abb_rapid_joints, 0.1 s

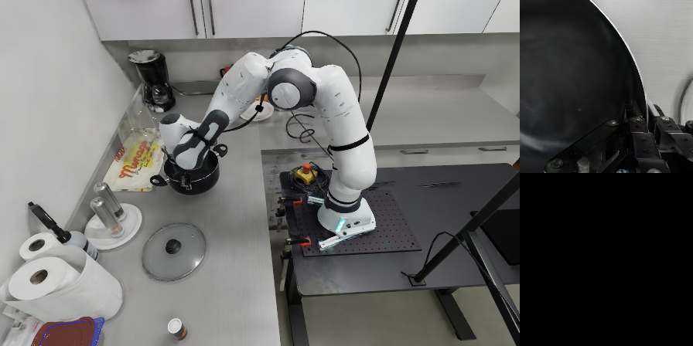R joints -14 29 -1 -113 0 143 -13, 593 -160 137, 0 0 -100, 0 100 0, 4. Camera 347 608 983, -5 -70 -72, -100 7 0
MoveAbsJ [-14.4,28.5,-1.0,-113.1,-0.2,142.5,-13.2], vmax, fine, tool0;
g_MoveTo 4.0;

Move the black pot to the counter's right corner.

MoveAbsJ [-14.4,28.3,-0.9,-113.6,-0.2,142.9,-13.4], vmax, fine, tool0;
g_MoveTo 0.1;
